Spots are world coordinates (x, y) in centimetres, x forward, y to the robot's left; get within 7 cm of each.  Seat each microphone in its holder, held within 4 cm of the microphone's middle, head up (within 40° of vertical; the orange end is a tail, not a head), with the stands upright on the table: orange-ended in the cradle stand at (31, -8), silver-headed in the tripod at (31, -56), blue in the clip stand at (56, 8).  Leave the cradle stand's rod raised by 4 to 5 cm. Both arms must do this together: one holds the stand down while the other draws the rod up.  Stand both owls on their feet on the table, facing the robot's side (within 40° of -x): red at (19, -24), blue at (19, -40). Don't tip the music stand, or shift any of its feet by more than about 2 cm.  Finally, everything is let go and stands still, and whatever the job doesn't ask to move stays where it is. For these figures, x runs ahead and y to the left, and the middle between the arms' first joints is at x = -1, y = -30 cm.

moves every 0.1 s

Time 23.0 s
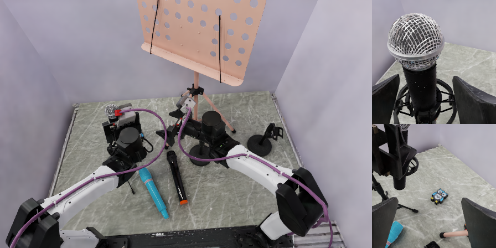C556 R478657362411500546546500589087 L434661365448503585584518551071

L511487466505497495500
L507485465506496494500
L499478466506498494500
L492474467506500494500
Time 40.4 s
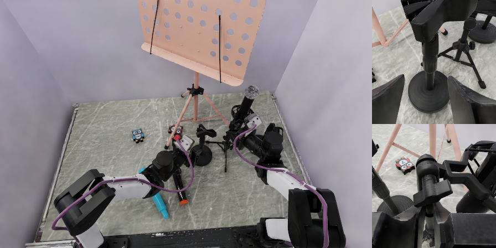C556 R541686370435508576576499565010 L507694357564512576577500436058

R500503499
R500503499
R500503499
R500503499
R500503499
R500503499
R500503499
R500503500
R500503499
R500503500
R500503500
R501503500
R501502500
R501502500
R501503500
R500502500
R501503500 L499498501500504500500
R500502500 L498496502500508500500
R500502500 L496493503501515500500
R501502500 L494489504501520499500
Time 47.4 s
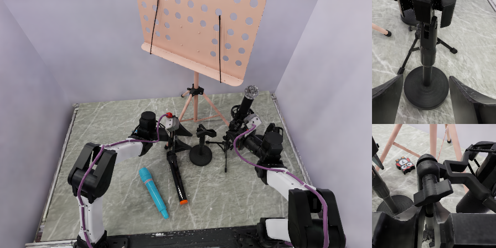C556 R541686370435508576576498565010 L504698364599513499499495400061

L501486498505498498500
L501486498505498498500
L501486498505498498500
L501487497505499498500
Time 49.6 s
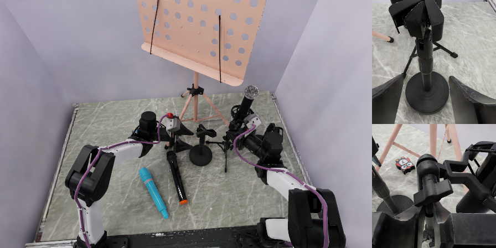C556 R541686370435508576576498565010 L506694363599512500500500400061

L525502503
L522499506
L517497508501498498500
L514495508501497498500
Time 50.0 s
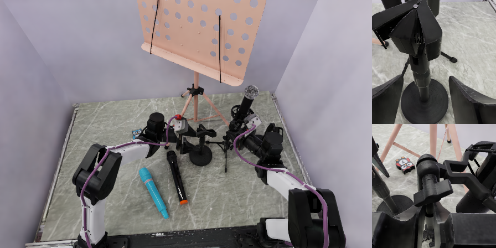C556 R541686370435508576576498565010 L513696362599513499499499400061

L513495508501498498500
L512495507501498498500
L513493507501498498500
L512494506501498498500
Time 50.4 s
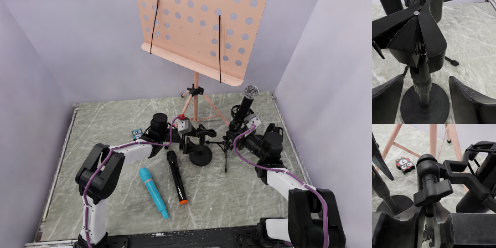C556 R541686370435508576576498565010 L516697362599513499499499400061

L510494506
L507494507501499498500
L505494508501499498500
L503494508501499497484
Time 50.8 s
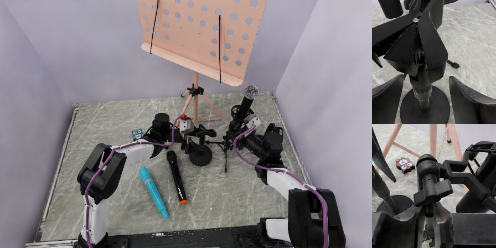C556 R541686370435508576576498565010 L517697362599513499499499400059

L503495506501499498484
L502495506501499498488
L502495506
L501495505
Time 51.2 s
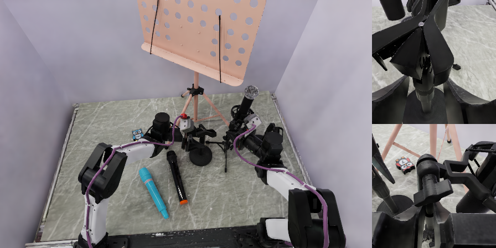C556 R541686370435508576576498565010 L518696363599512500500499400045

L501496503
hold
L500500500500499500460
L499500500500499500460
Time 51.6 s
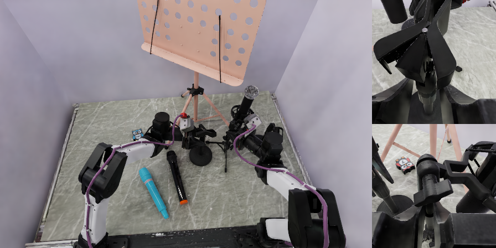C556 R541686370435508576576498565010 L518695364599511500500500400029

L499501500500500500466
L499501500500500500475
L499501500500500500475
L500501500500500500475
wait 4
R500501500499500500540 L501489501504500498490
R500501500499500500540 L502478502508501495490
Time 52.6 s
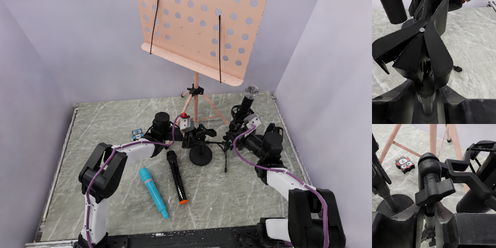C556 R541686370436509576576497565029 L518695364599511500500500400025

R500500500499500501537 L503463501510501494490
R499498501499499502505 L502448502512501492490
R499498500 L502447502512501492490
R504497494 L502438502512501492490
R508497488 L502429500512502492490
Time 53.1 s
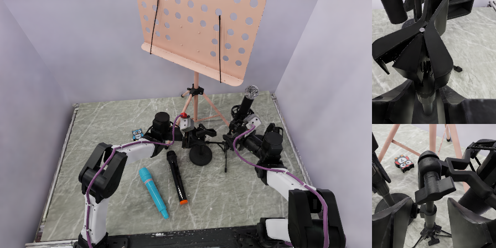C556 R542687369435509576576497565049 L518695364599511500500500400025

R507497488 L502429500512502492490
R511497486 L500421499512502492490
R508495493 L500423498513502491490
R507485499505501501500 L500427498514502491490
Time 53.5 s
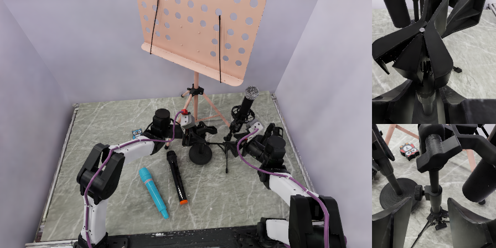C556 R544692364435515574575504566049 L518691364599512500501498400025

R508477498509501500500 L499423497514502491490
R508476500510501500500 L499429497514501491490
R512475494509501500500 L489420496514498491490
R510475498510500500500 L490423495515498490490
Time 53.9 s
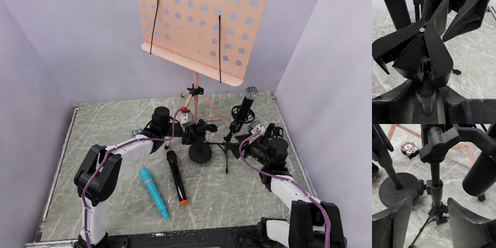C556 R545691362435515574576504565049 L518687364599513502502498400025

R508477500509500499500 L491427495515499491490
R509478496509500499500 L482426494514497491490
R509480497508500499500 L482438495512497492490
R506479493508501498500 L470439494510493493490
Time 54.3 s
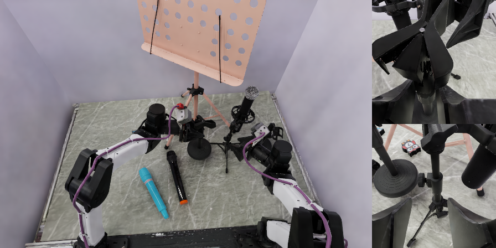C556 R547691359435515574576505565049 L515679364599511505505501400025

R500479493506500498500 L461437494511490493490
R496482490504500497500 L454434493511487493490
R498483495504501498500 L464437494512490493490
R499485499505501498500 L477442496513494492490
